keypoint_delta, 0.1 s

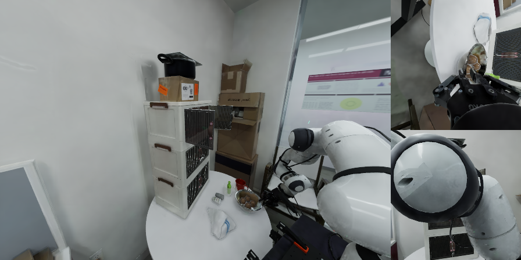R 482 757 671, -70 71 12, -65 -70 30, 26. Camera 831, 0 26 96, 100 2 0

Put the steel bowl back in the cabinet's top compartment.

R499507500487484507520521492
